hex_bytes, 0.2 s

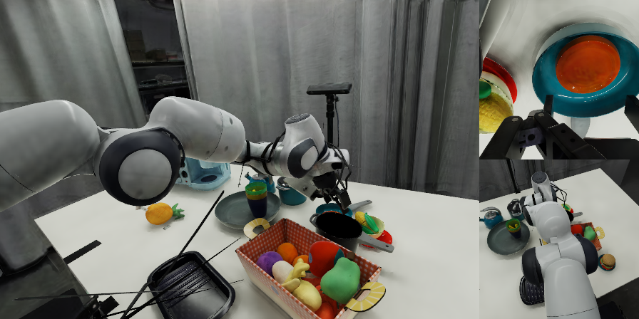R 256 441 684, 34 93 14, -34 -1 94, 75. Camera 486, -5 32 95, 99 15 0

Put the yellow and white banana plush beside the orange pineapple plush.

85074058E90E89598B2B5
